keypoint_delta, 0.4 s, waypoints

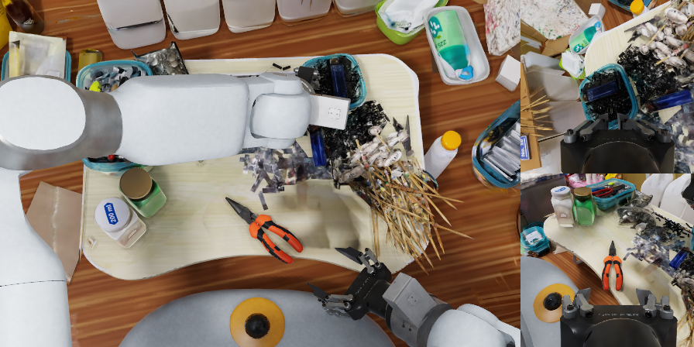R 104 1142 183, -55 71 44, 63 0 78, 71. L 93 1146 494, 24 85 46, -14 50 -85, 15. Camera 1246, 0 96 29, 100 0 0

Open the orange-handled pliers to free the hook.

R500500500497500496503500503 L447452470499503495500498503
